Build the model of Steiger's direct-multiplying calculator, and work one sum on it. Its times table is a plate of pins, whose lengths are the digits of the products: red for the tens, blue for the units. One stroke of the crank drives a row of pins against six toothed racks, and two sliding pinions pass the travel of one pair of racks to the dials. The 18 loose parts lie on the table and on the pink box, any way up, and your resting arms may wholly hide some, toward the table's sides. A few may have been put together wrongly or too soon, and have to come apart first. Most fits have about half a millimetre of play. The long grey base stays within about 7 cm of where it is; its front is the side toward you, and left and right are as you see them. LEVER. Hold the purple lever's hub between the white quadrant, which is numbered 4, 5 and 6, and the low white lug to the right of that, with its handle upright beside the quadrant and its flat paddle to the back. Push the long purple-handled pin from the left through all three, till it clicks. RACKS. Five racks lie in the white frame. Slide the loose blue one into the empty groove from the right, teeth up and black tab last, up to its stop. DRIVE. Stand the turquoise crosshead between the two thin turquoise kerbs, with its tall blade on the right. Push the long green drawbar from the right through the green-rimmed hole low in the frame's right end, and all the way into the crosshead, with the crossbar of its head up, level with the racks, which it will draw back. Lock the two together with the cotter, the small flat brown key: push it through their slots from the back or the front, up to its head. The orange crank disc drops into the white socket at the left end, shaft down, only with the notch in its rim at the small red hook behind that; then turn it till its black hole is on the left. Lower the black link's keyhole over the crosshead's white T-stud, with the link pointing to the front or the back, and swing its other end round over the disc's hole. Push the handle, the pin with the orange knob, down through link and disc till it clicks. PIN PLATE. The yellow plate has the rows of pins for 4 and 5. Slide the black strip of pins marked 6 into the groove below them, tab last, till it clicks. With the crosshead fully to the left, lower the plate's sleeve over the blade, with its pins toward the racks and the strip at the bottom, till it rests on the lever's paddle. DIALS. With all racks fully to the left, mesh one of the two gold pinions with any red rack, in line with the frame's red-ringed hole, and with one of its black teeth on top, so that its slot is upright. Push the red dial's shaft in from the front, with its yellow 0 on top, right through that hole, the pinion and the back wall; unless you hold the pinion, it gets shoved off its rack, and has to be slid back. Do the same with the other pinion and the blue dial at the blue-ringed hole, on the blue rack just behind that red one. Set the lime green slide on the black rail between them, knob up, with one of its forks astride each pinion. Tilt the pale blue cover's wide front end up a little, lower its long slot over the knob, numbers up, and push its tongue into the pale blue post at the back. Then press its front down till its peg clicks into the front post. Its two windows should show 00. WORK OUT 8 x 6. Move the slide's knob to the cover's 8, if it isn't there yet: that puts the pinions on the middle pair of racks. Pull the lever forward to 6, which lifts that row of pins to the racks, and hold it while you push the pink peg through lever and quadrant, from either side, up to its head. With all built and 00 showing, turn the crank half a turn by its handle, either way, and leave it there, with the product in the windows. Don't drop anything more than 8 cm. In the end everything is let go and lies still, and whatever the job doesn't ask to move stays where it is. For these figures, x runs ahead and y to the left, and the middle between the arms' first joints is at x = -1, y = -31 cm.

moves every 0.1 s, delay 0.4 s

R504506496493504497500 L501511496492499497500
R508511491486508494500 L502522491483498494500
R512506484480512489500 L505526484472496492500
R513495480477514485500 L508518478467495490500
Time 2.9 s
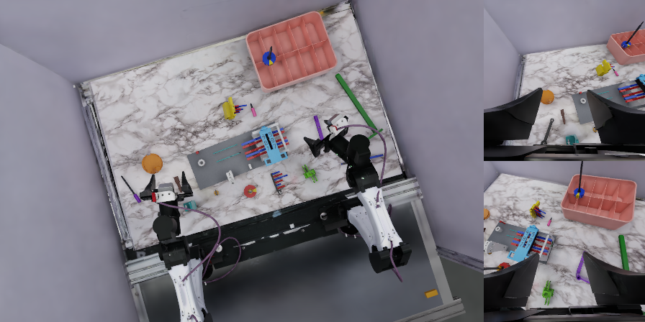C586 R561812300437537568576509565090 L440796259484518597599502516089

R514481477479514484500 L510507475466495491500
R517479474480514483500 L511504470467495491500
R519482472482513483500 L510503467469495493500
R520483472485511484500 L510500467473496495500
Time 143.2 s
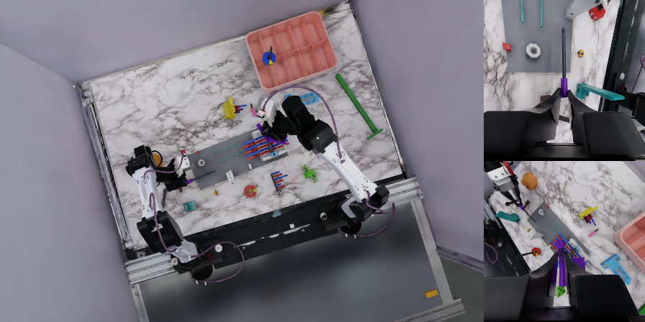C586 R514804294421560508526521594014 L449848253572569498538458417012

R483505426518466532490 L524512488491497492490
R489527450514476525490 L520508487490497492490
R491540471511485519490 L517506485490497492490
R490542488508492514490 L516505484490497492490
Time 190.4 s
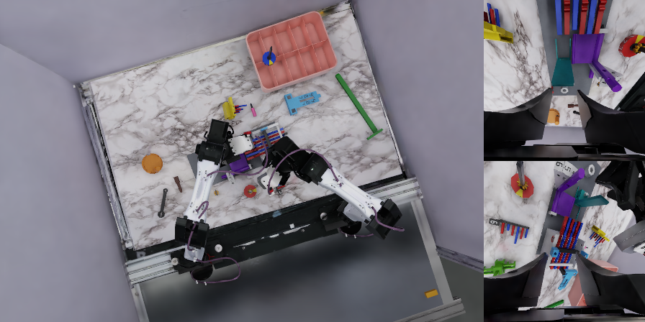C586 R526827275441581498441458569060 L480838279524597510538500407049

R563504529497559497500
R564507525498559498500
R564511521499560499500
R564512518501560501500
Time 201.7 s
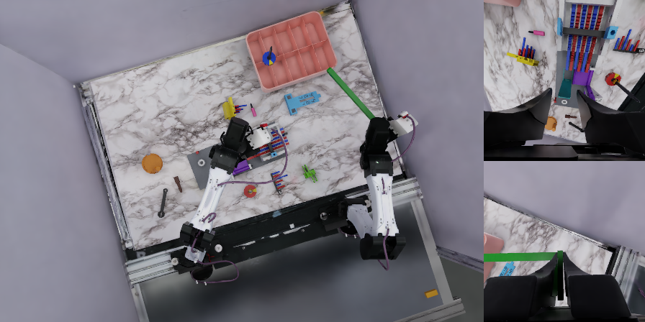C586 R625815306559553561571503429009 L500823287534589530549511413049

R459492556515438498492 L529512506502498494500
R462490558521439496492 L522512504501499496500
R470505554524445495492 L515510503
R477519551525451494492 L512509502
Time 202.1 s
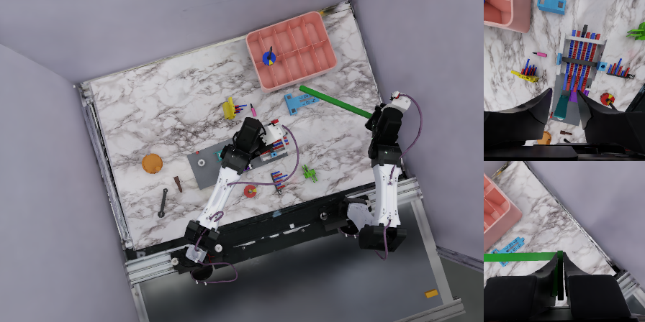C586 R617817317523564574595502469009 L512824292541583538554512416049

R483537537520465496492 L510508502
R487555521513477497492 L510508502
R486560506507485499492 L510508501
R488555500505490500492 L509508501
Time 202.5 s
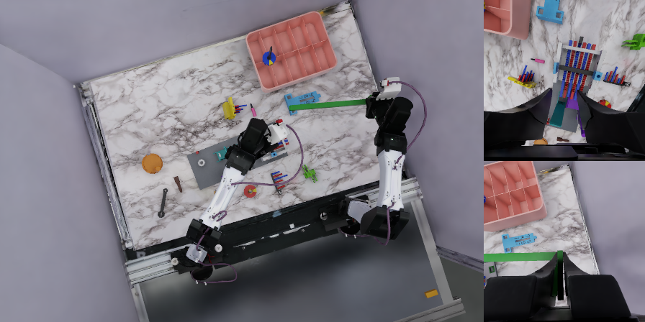C586 R611819331486555583599502515009 L516826292543581539555511417049

R487546497505491501492 L506506501
R485541494504492501492 L502502502
R482535491503492502492 L499499502
R479530489502492502492 L499498501
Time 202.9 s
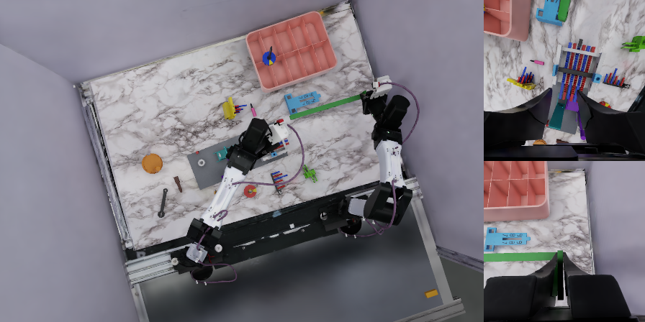C586 R610835337474549583595499530009 L518827293544581539555510417049

R476523490502492502492 L498499500
R473520490500491502492 L498499500
R477516492500492502492 L498499500
R482513493500494503492 L498498500
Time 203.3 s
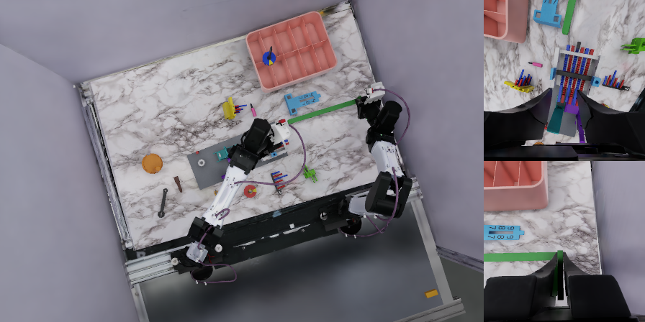C586 R610848335474549583595498531009 L519828293544581539555510417049

R487513493499495503492 L498498500
R488513492499495503492 L498499500
R487514492498495502492 L498499500
R487514492498495502492 L499499499
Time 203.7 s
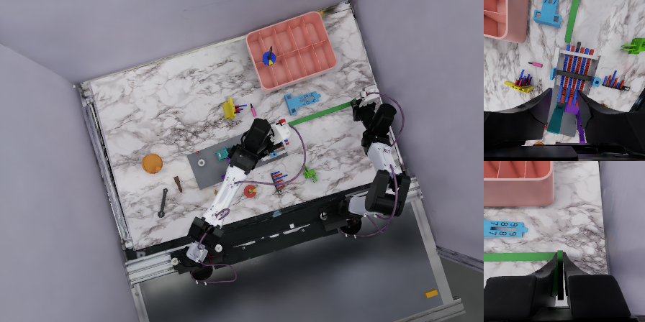C586 R606850334472548583594498533009 L519828293544581539555510417049

R488512493498495502492 L499499499
R490507496499495502492
R494500499501496502492
R496498500502497501492
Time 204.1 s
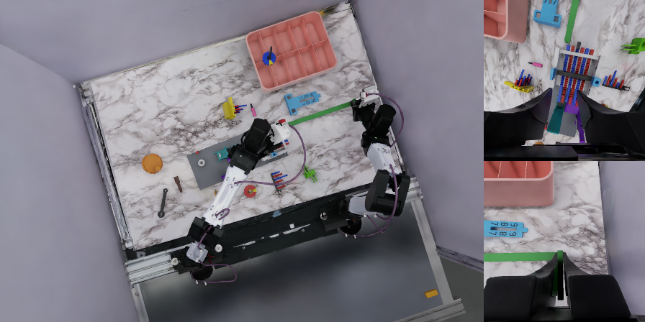C586 R606851333471549583594498534009 L519828293544581539555510417049

R498498500
L500498499
L500498500
L500498500
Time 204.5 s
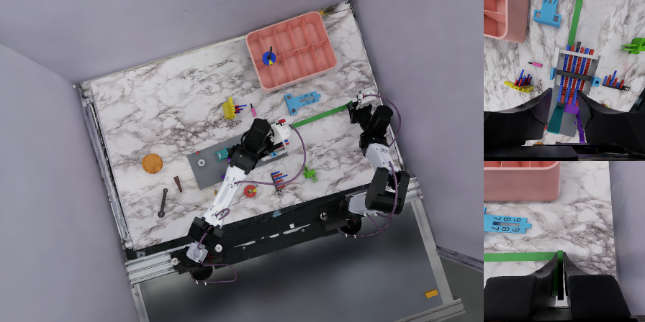C586 R603853332468549581593500537009 L519828293544581539555510417049

L499498500
L500498500
R498501498 L500498500
R494502497501500499492 L500498500
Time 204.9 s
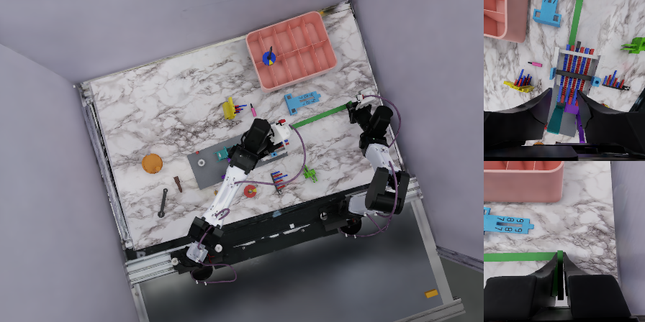C586 R603853332466548581592501538009 L519828293544581539555510417049

R494502497 L500498500
R496500499 L500498500
R500496502 L500498500
R502495503 L500498500
R502496502 L500498500
R502496502
R502497502 L500498500
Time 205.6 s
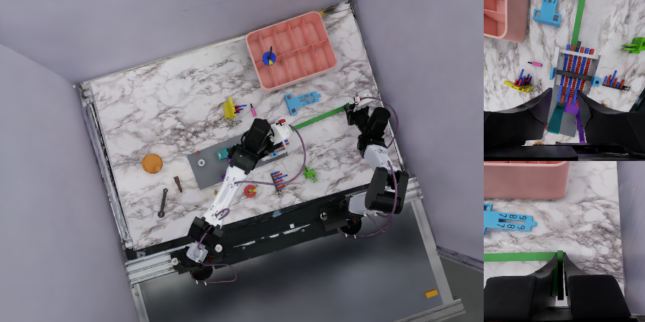C586 R601854331465548580592501539009 L519828293544581539555510417049

R502497502 L500498500
R501497501 L500498500
R501497501 L500498500
R500497501 L500498500
R500497500 L500498500
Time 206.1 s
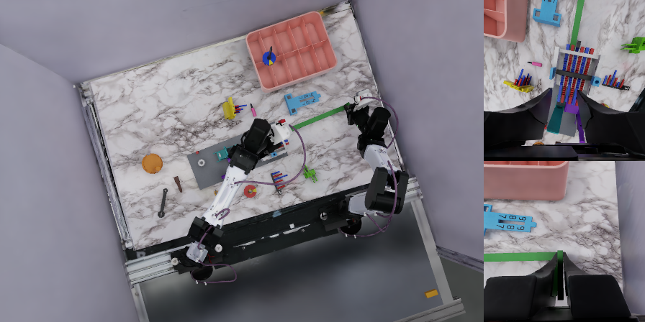C586 R601854331466548581592500539009 L519829293544581539555510417049

R500497500 L500498500
L500498500
L500498500
hold
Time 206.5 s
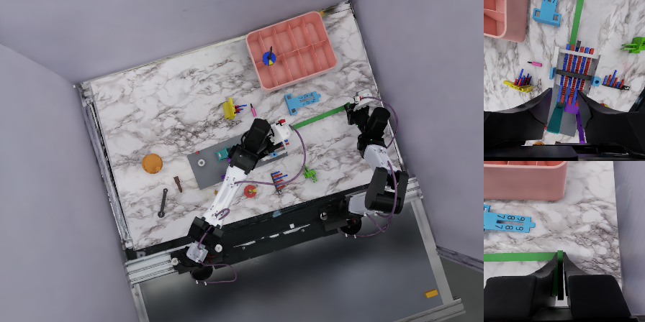C586 R601854331467548581592499538009 L519829293544581539555510417049

L500498500
R501502499 L500498500
R503502499500501502492
R503502499
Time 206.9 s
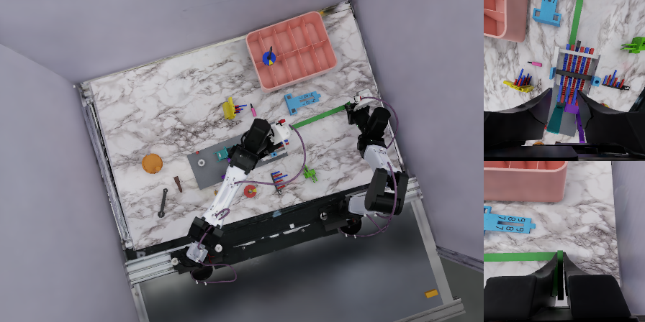C586 R601853331467547582592499538009 L519828293544581539555510417049

R502502499
R502501500
R502501500
R502502500
R501502499
R500502499
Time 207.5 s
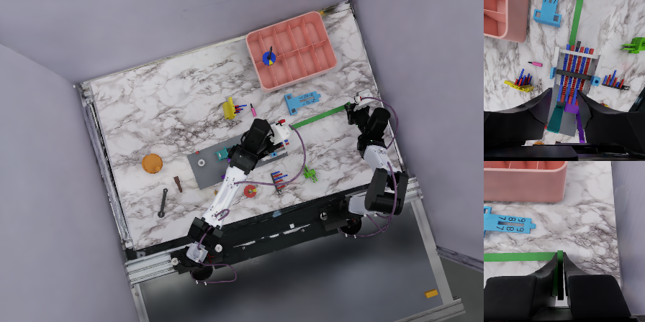C586 R601853331467547582593499538009 L519828293544581539555510417049

R500503499
R499502499
R499503499
R499503499
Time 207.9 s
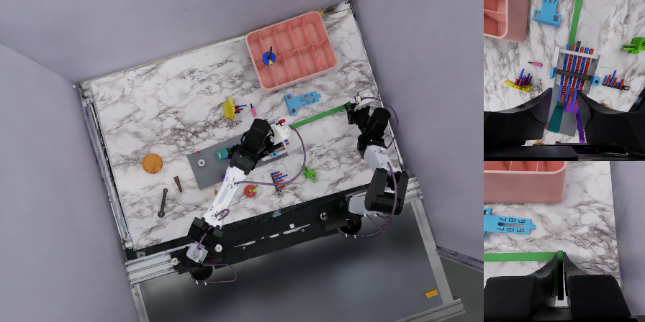C586 R602853331467546582593499537009 L519828293544581539555510417049

R500503499
R500502500
R500502500
hold
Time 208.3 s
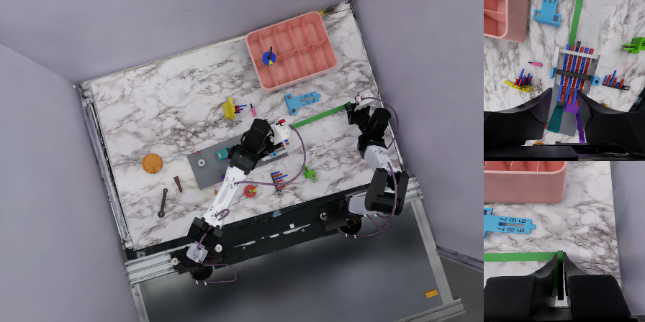C586 R601853331466546582593500538009 L519828293544581539555510417049

hold
hold
hold
hold
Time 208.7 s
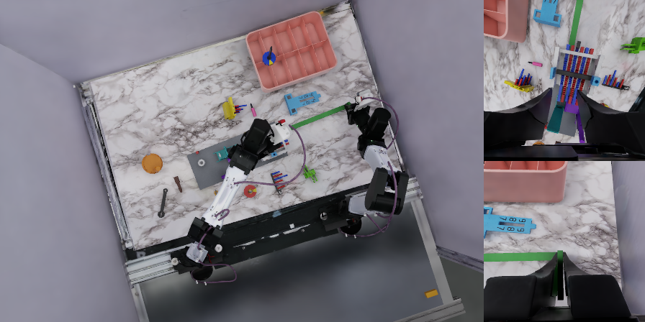C586 R601853331466547582592500538009 L519828293544581539555510417049

R500500501501501500492
R496500500
R493500498
R492501497
R490499497
R490497498500501498492
R490496498501500498492
R493495498
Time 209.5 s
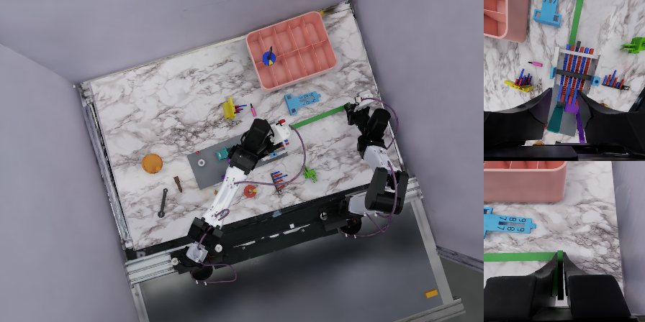C586 R601854331466546582593501538009 L519828293544581539555510417049

R495495498
R497494499
R498493500
R498493500502500498492
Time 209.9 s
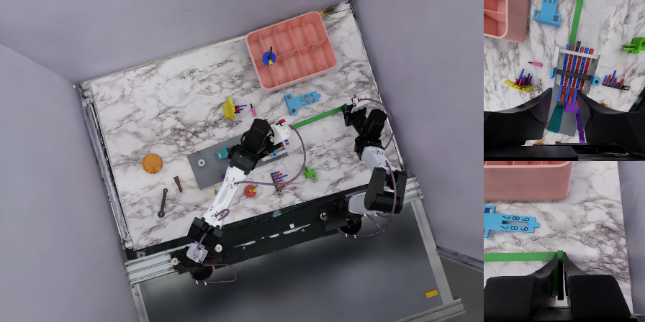C586 R598855330466547581593502538009 L519828293544581539555510417049

R498493500502500498492
R498494500
R499495501
R500498501
hold
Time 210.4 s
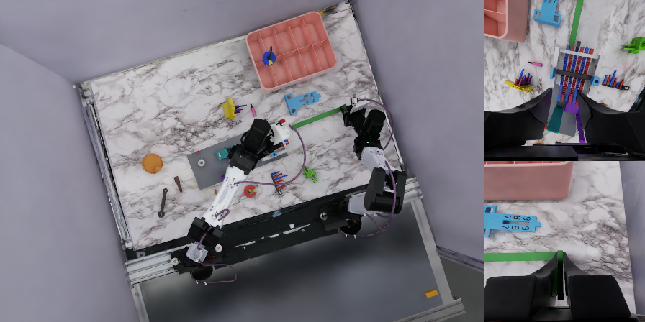C586 R598855329466547581593502537009 L519828293544581539555510417049

hold
hold
R499500499500501500508
R496499499
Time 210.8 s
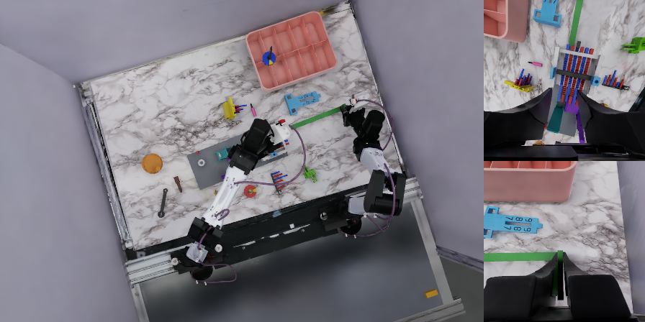C586 R597854329466546582593500538009 L519828293544581539555510417049

R489499496500502500500
R484499493
R478500491500503501500
R476500491500503501500
R476500491500503501500
R478500492
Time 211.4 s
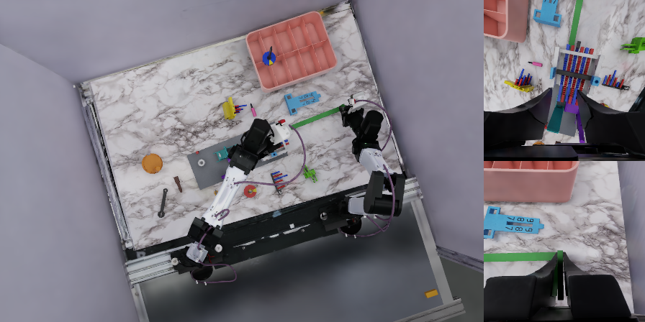C586 R595853329467547582593500538009 L519828293544581539555510417049

R482499493
R485500494501502500500
R489500496
R491500497500501500500
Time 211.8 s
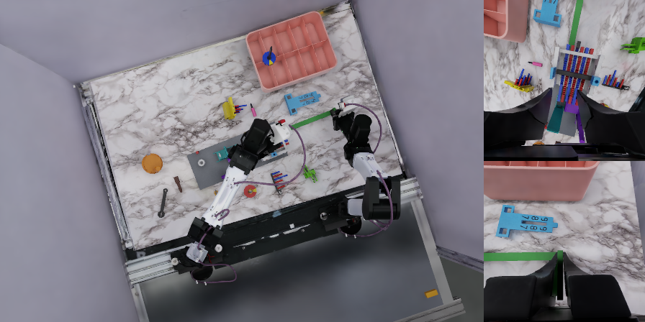C586 R586854325466547581592500538009 L519828293544581539555510417049

R496501498
R498501499
hold
hold
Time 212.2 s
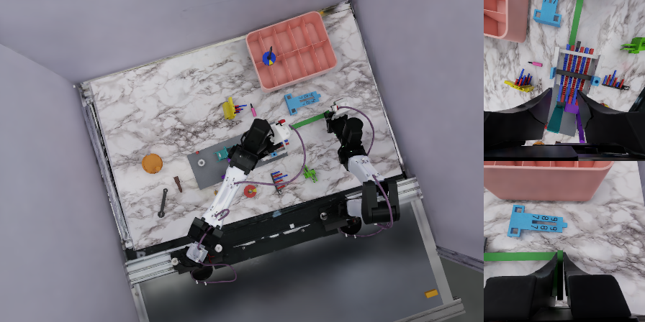C586 R581853323466547581592500538009 L519828293544581539555510417049

hold
hold
hold
hold
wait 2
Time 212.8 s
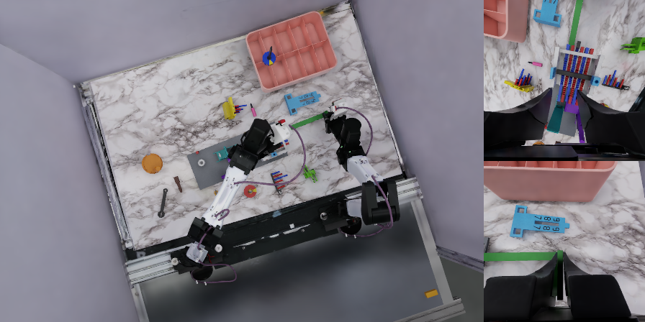C586 R580853323466547581592500538009 L519828293544581539555510417049

R498500500
R496500499
R494500498
R492499497
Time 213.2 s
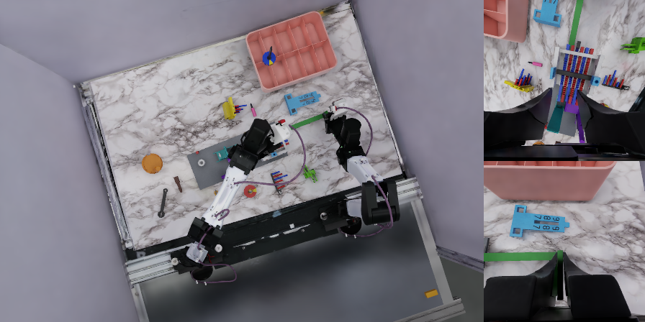C586 R580854322467548581593500538009 L519828293544581539555510417049

R492499497
R491499497
R492499497
R492500497
R494500497
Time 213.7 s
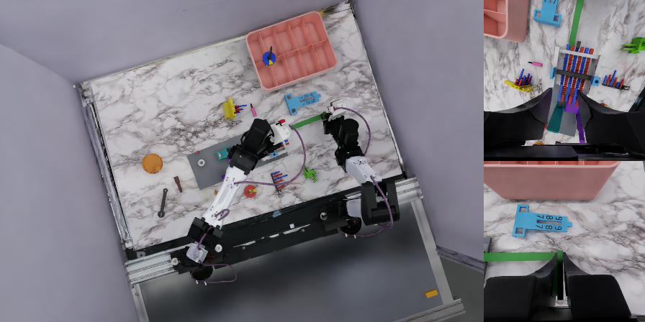C586 R578854321467548581593501538009 L519828293544581539555510417049

R497500498
hold
hold
hold
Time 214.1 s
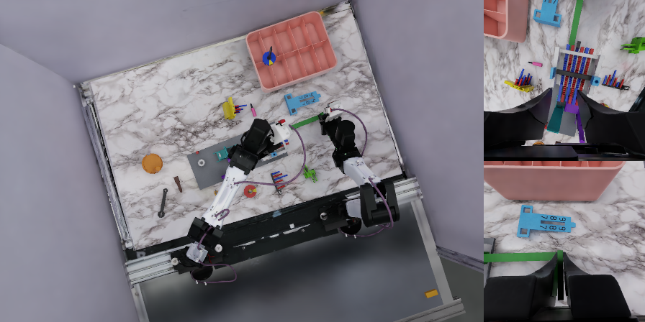C586 R576854321467547582593500537009 L519828293544581539555510417049

R500500499500499500514
R500500500500500500510
R501500500500500500507
hold
R503495499
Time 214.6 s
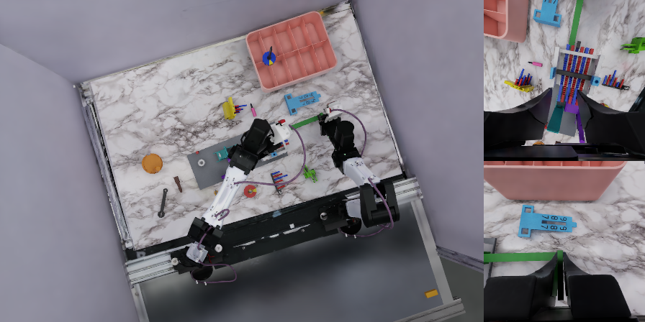C586 R575854320467547582593500537010 L519828293544581539555510417049

R505491497
R506483492
R508480487
R509484485497501499500
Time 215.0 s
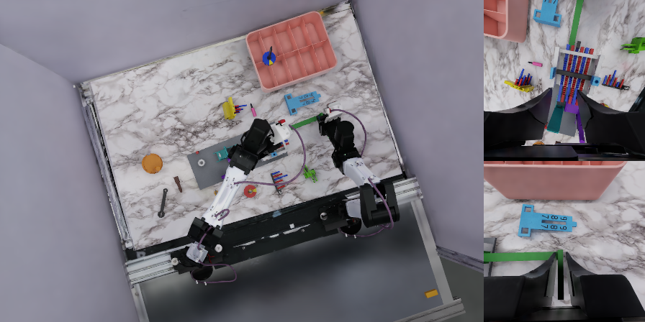C586 R575854320467547582593500537019 L519828293544581539555510417049

R508491485496501499500
R507503489494500498500
R506510492493500498500
R506512495494500498500
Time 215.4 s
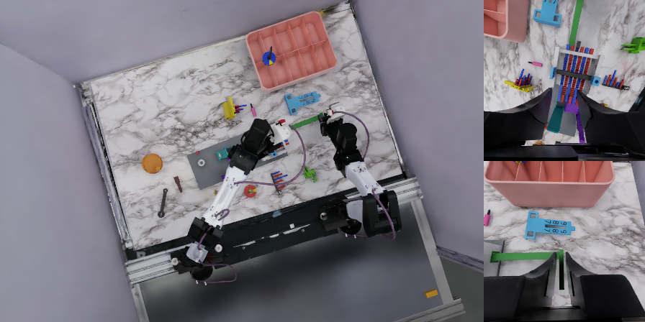C586 R576846319467543584593499537019 L519828293544581539555510417049

R505509497495500499500
R505507498496500499500
R504506499497500499500
R503505499
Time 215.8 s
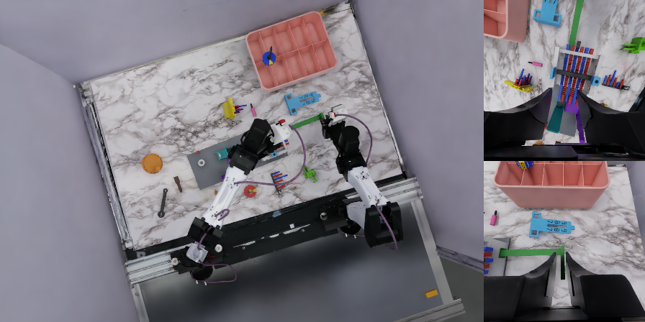C586 R576843316467544583593499537019 L519828293544581539555510417049

R501503500
hold
hold
hold
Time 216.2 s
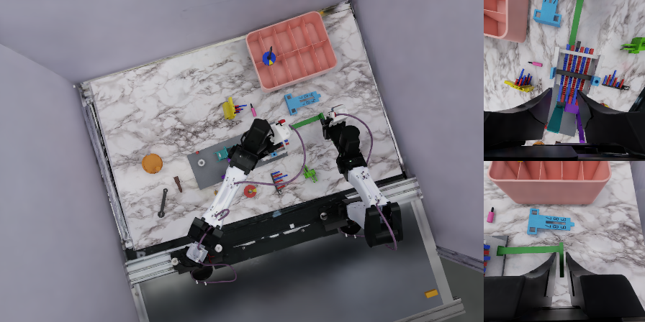C586 R577844316468546583593500536019 L519828293544581539555510417049

hold
hold
R500498501
R500498502
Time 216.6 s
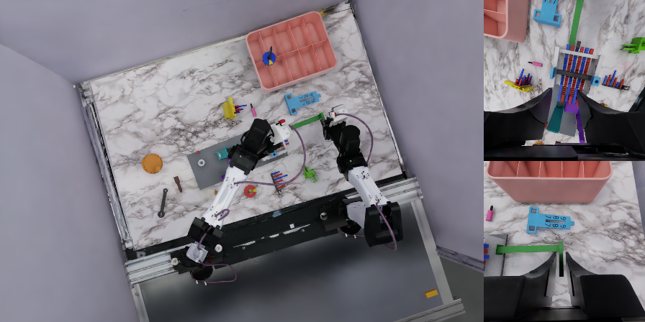C586 R577845315467547582593500537019 L519828293544581539555510417049

R500497497497499499500
R500497491493499498500
R499488489487494496493
R498476488484490494493
R498472491479481493484
R499478489472474493488
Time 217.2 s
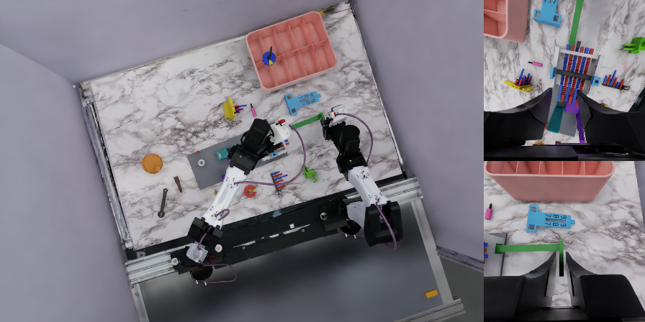C586 R577846315467549581593500537019 L519828293544581539555510417049

R501493487466469496494
R501506484462466500500
R501521483463468506500
R500527485467470512500
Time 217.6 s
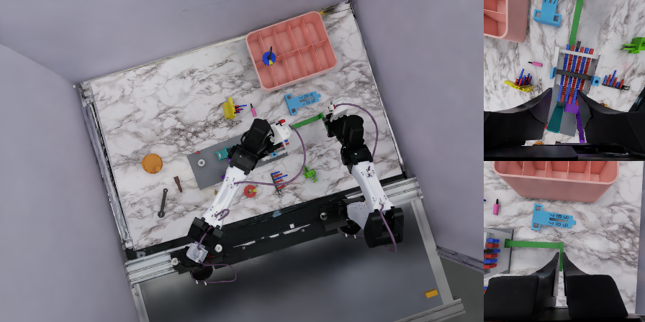C586 R577837317463560571589500546004 L519828293544581539555510417049

R499535486473476516500
R499539487477480518500
R498536487482485519500
R497531491486489519500
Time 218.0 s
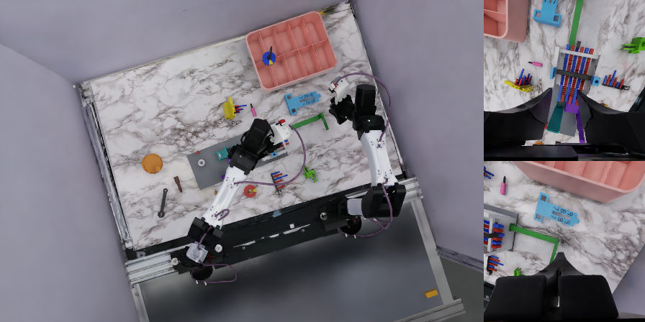C586 R581838322448578536572517567000 L519828293544581539555510417049

R492523493490493516500
R486517494492495513500
R483508493494496509500
R482501493496497506500
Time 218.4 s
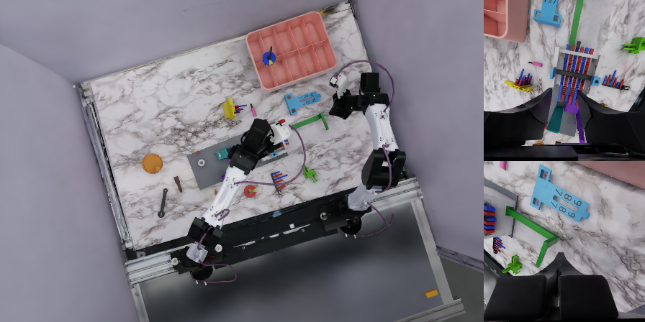C586 R583853323434575512558540570000 L519828293544581539555510417049

R484496493497498505500
R485495493498498505500
R488495493497499504500
R490495493497499504500
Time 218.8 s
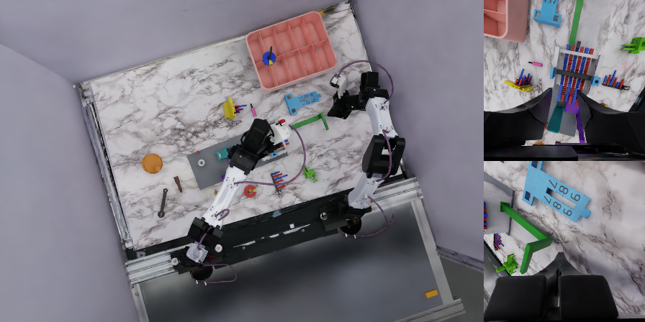C586 R583860322429571506554548569000 L519828293544581539555510417049

R490495492497499504500
R490495492497499504500
R491496492497499503500
R493497493497499503500
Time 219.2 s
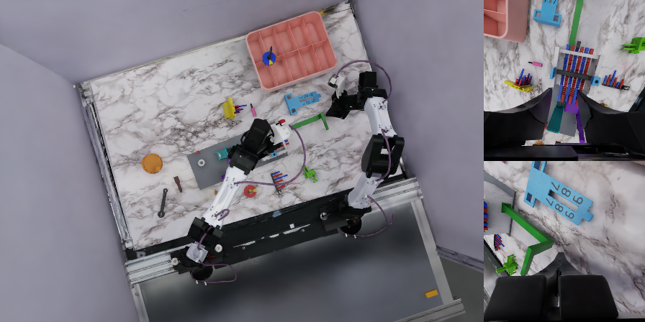C586 R582860322429570506553548570000 L519828293544581539555510417049

R496497493497500502500
R499498494497500501500
R500499496
R501500497
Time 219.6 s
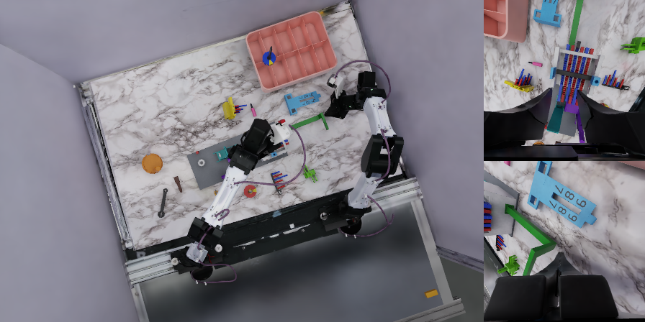C586 R580859322427569505551549570000 L519828293544581539555510417049

hold
hold
hold
hold
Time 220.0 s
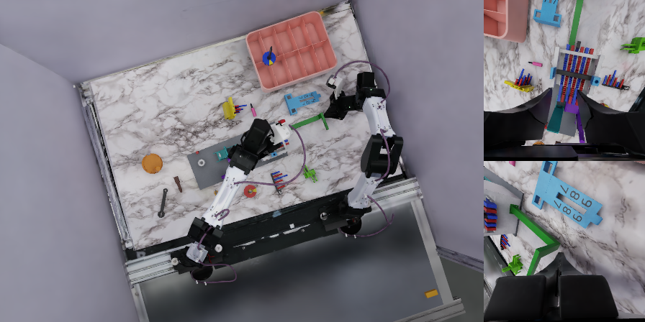C586 R579858321426568503550552569000 L519828293544581539555510417049

R496500500
R492500501501501499500
R486500500
R482499501503502499500
R477495502505502499500
R474493502506502500500
R468493501506502500500
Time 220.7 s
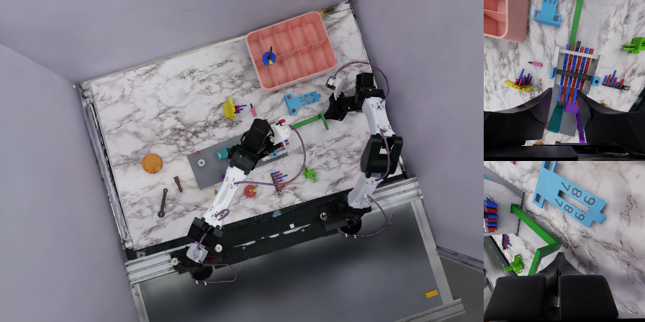C586 R578859319426568501550554568000 L519828293544581539555510417049

R465494501506503500500
R461494499505503500500
R459494498505503500500
R460494499505503500500
